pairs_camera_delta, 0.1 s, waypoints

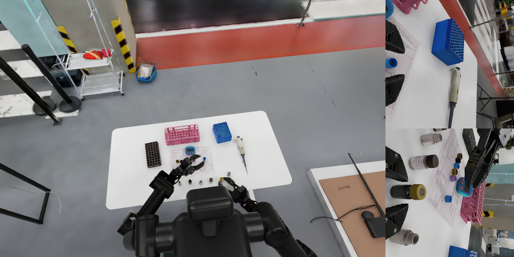R 185 336 1382, -59 -45 67, 78 -54 32, 35. L 55 199 1396, 69 -30 66, 61 73 -30, 33. Camera 1366, -3 -54 -84

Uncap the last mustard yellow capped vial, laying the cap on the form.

R: position x=-3 y=-1 z=+2 rotation rx=-0.1 ry=+0.4 rz=+0.7 grip=-27 | L: position x=-17 y=+6 z=-29 rotation rx=+4.7 ry=+0.5 rz=+4.3 grip=-1
